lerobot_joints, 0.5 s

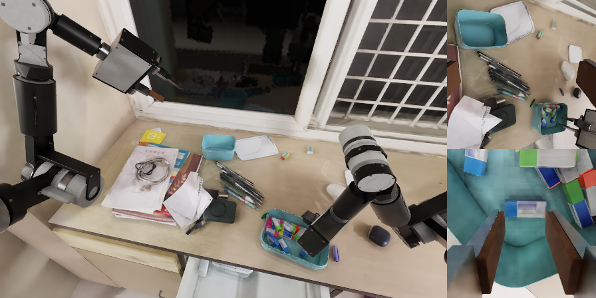R joints 152 -81 -129 -115 72 138 46, 367 -230 64, 6 5 -100, 60 -80 0, 26. L joints -150 -99 109 -99 -48 112 -52, 667 152 340, 26 -66 -70, -22 -75 63, 74. Torso joints 474. Base. Camera 134 2 629, 72 0 -69, 0 -100 0
{"right_j1.pos": 152.2, "right_j2.pos": -81.2, "right_j3.pos": -129.1, "right_j4.pos": -115.0, "right_j5.pos": 72.1, "right_j6.pos": 138.0, "right_j7.pos": 46.3, "right_grip.pos": 35, "left_j1.pos": -150.4, "left_j2.pos": -99.3, "left_j3.pos": 109.4, "left_j4.pos": -98.7, "left_j5.pos": -48.1, "left_j6.pos": 111.5, "left_j7.pos": -52.0, "left_grip.pos": 100, "t1.pos": 473.9, "forward.pos": 0.0, "left.pos": 0.0, "turn_left.pos": 0.0}

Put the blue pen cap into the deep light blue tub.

{"right_j1.pos": 155.4, "right_j2.pos": -81.4, "right_j3.pos": -129.6, "right_j4.pos": -114.8, "right_j5.pos": 76.3, "right_j6.pos": 138.0, "right_j7.pos": 50.0, "right_grip.pos": 32, "left_j1.pos": -150.4, "left_j2.pos": -99.3, "left_j3.pos": 109.4, "left_j4.pos": -98.7, "left_j5.pos": -48.1, "left_j6.pos": 111.5, "left_j7.pos": -52.0, "left_grip.pos": 100, "t1.pos": 473.9, "forward.pos": -0.1, "left.pos": -0.1, "turn_left.pos": 0.0}
